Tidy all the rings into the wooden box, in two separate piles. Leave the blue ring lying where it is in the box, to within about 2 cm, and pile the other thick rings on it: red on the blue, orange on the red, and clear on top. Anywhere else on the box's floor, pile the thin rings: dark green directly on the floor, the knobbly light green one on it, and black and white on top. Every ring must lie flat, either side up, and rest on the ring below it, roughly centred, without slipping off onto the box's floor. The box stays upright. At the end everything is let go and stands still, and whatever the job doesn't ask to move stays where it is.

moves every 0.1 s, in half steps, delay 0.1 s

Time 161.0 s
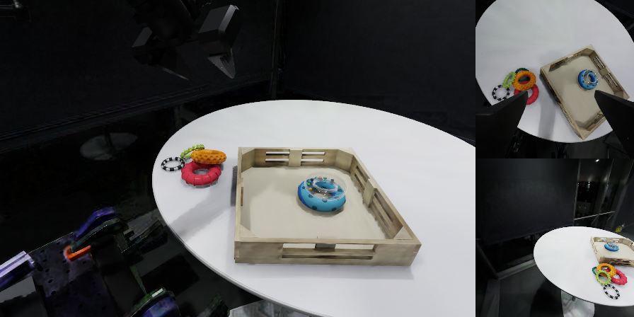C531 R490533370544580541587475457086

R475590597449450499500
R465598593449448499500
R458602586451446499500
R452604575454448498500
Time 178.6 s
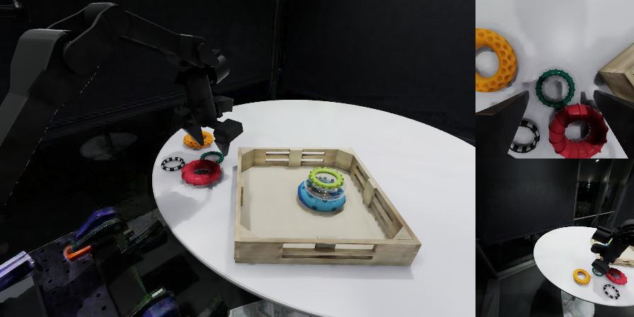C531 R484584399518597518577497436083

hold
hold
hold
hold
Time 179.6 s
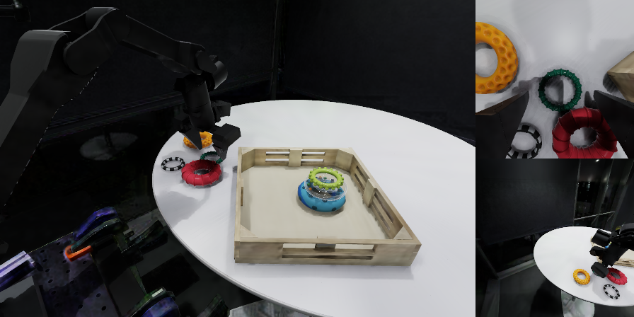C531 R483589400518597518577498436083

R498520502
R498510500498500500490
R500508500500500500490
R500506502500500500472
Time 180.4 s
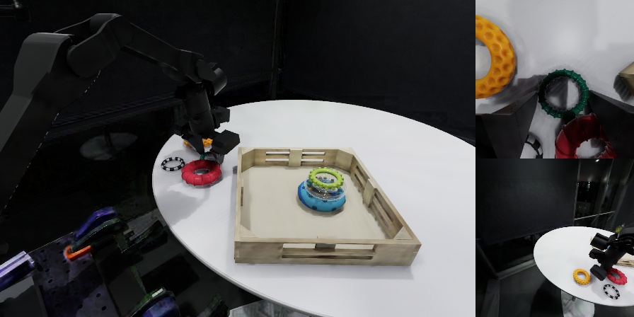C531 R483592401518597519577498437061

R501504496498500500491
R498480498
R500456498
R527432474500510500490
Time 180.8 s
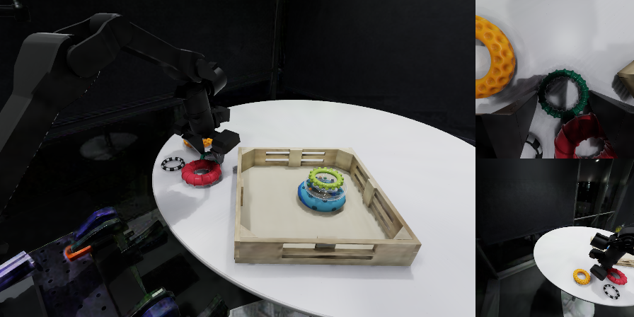C531 R483589400518597517577497436061

R548420450500520500490
R564418438502526500490
R562418438502526500490
R560420438500524500490
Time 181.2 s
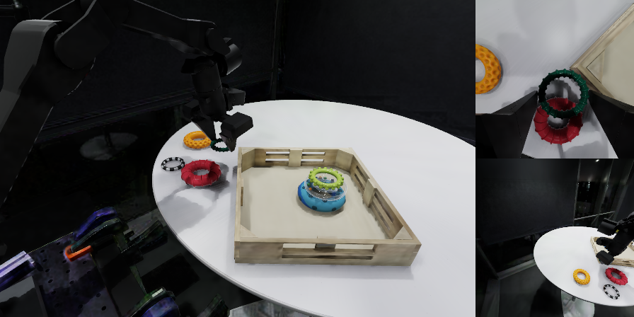C531 R494574389520597515566497425061

R560418440500524500490
R537448464500516500490
R510482488
R495500503
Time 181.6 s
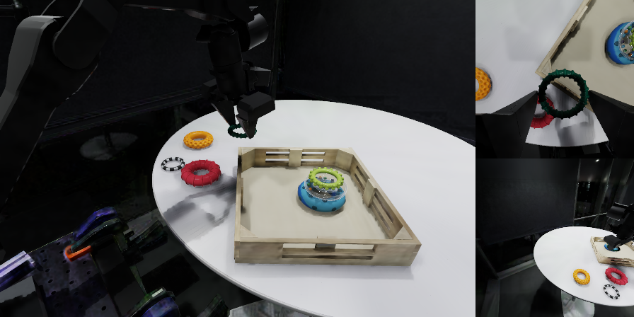C531 R502563381522597512557497418061

hold
hold
hold
hold
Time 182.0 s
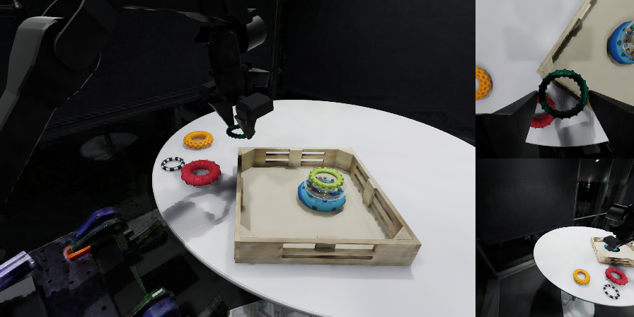C531 R502564381522597512558497418061

hold
R512506490502506498490
R540526456500520500490
R570552413500540500490
R583568379500554500490
R573572367500556500490
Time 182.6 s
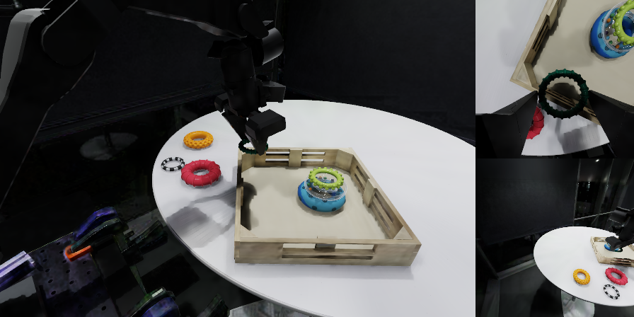C531 R510570370524597508542497409061

R554564378500548500490
R529542416500532500490
R510518467500514500490
R501502496
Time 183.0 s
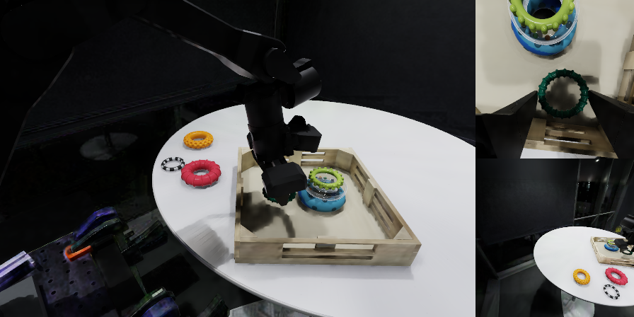C531 R519581349526597501513497401061

hold
hold
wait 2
R500512500
R500524498
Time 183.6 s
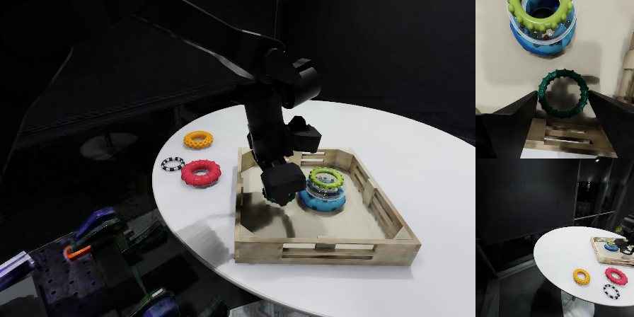C531 R519581349526597501513497401061

R500532498
R500534498
R500530498
R500530500
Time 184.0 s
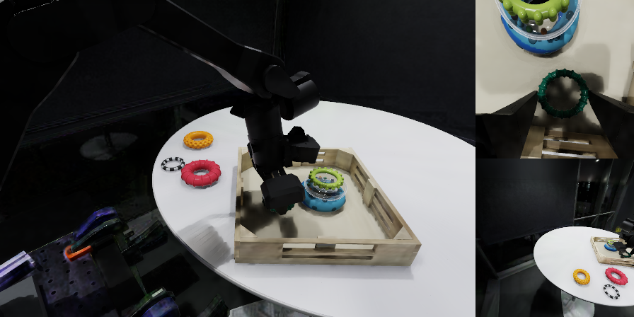C531 R519586349526597501513497401061

R500524500
R500518498
R498514500
R498510500500498500518
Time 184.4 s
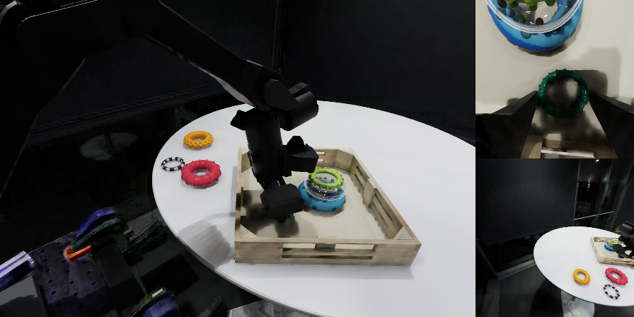C531 R519590348526597501513497401061

R498504500500498500518
R500500500500500502513
hold
hold
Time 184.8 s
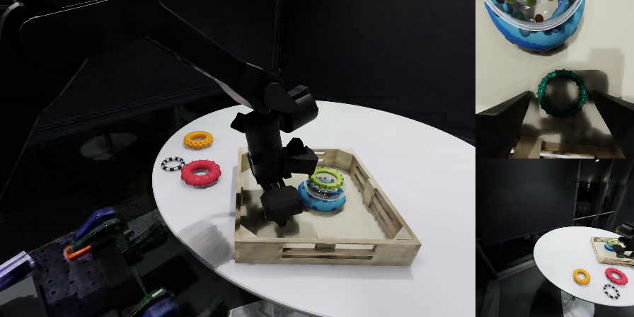C531 R519591348526597501514497401077

hold
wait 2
R496480499
R494456499
R527440509504486491500
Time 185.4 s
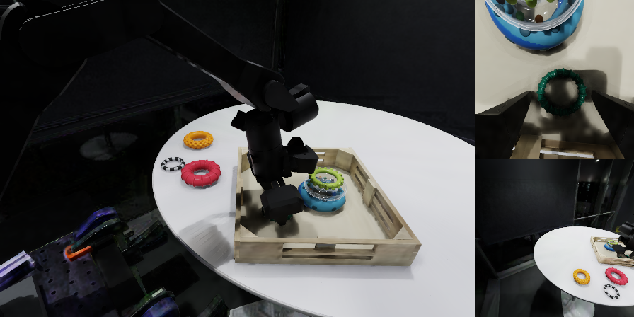C531 R519588348525597500514497401077

R557438520505474483500
R573438523506466479505
R573440523506466479505
R573440523506468479507
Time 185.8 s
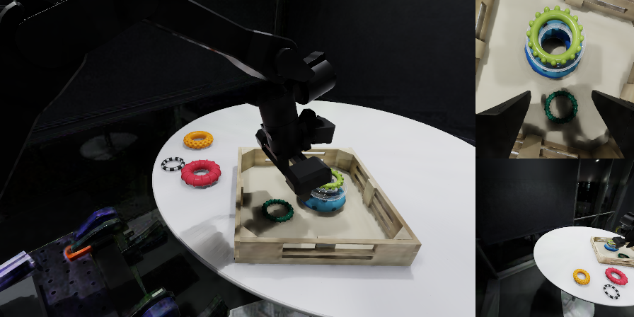C531 R530577352535593509530498405080

R573440525506466479500
R544464514504480487500
R513488504501494496500
hold
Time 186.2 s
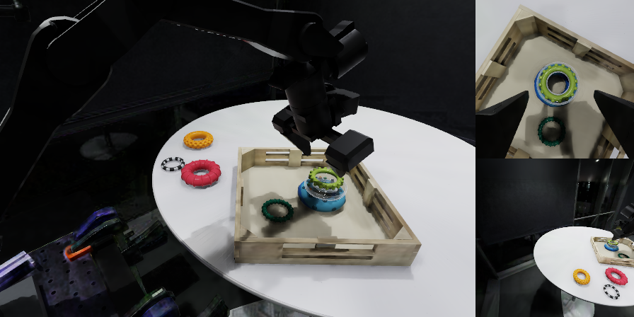C531 R542569356542589520547497412084

hold
hold
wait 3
R506510503
R509522508
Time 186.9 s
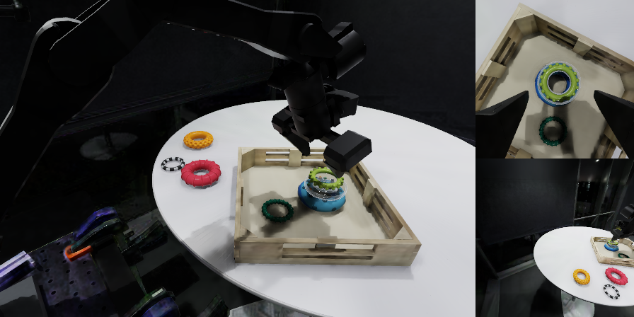C531 R542569356541589519546497411084

R511528506
R511528508
R511526508
R511524508
